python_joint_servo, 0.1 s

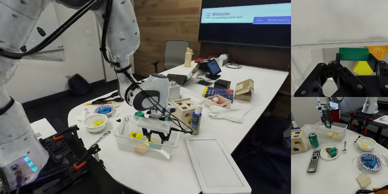R joints -28 39 4 -127 -12 165 -39, 473 -192 85, -3 1 -100, -41 91 2, 60. Camera 13 -581 631, 64 63 -44, 69 -72 -2
arm.servo_j([-0.490, 0.684, 0.066, -2.225, -0.207, 2.872, -0.677])
arm.gripper.move(0.060)

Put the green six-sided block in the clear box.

arm.servo_j([-0.487, 0.778, 0.062, -2.156, -0.227, 2.929, -0.698])
arm.gripper.move(0.019)
